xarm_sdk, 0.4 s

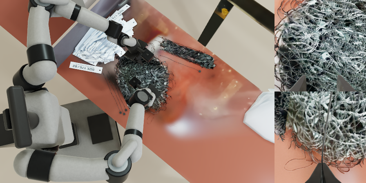R 408 27 104, 1 0 -100, 87 50 0, 1. L 431 208 128, 32 -48 -82, -82 -57 1, 29. Camera 312 -140 1368, 5 17 -98, 97 -23 0
right.set_servo_cartesian([408.2, 27.2, 104.3, 179.8, 0.4, 120.1])
right.set_gripper_position(5)
left.set_servo_cartesian([431.0, 208.1, 128.2, 179.5, -35.3, -55.3])
left.set_gripper_position(270)

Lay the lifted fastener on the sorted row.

right.set_servo_cartesian([472.4, 33.9, 113.3, 179.9, 0.2, 125.5])
right.set_gripper_position(0)
left.set_servo_cartesian([381.5, 195.7, 132.9, 179.7, -35.1, -59.0])
left.set_gripper_position(285)
